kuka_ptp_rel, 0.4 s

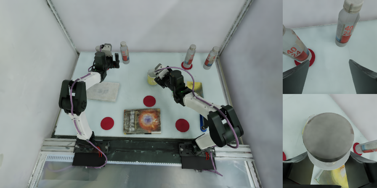R joints 27 84 48 17 1 -30, 404 -116 179, 84 42 -33, 54 -69 48, 58. L joints -8 111 72 19 -1 0, 553 231 151, 93 -12 -33, -13 -99 1, 87. Camera -175 -24 950, 50 5 -86, 4 -100 -3

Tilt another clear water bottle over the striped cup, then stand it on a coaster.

R: PTP_REL {A1 6.53, A2 -2.56, A3 -3.76, A4 0.70, A5 1.56, A6 11.52}
R: GRIP(29.5)
L: GRIP(87.2)
